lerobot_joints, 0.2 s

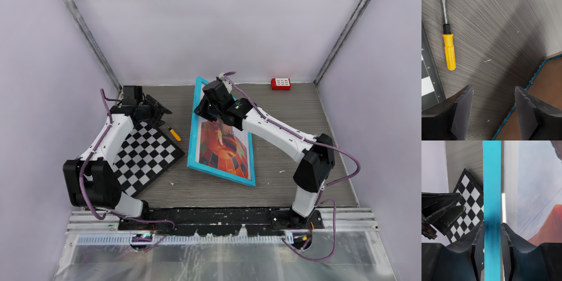R joints 46 106 98 -28 12 58, 374 76 233, 69 43 -58, -4 -78 -63, 20. L joints -2 88 71 -33 11 -56, 397 226 172, 62 -22 -75, 54 -57 62, 49. Camera -116 16 856, 50 2 -87, 0 -100 -2
{"right_j1.pos": 46.0, "right_j2.pos": 106.3, "right_j3.pos": 98.3, "right_j4.pos": -28.1, "right_j5.pos": 11.8, "right_j6.pos": 57.9, "right_grip.pos": 22, "left_j1.pos": -2.4, "left_j2.pos": 88.0, "left_j3.pos": 71.0, "left_j4.pos": -32.6, "left_j5.pos": 11.1, "left_j6.pos": -55.8, "left_grip.pos": 55}

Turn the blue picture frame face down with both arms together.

{"right_j1.pos": 46.1, "right_j2.pos": 105.7, "right_j3.pos": 99.4, "right_j4.pos": -19.5, "right_j5.pos": 12.4, "right_j6.pos": 67.0, "right_grip.pos": 0, "left_j1.pos": 7.2, "left_j2.pos": 78.9, "left_j3.pos": 64.4, "left_j4.pos": -20.9, "left_j5.pos": 37.7, "left_j6.pos": -61.0, "left_grip.pos": 56}
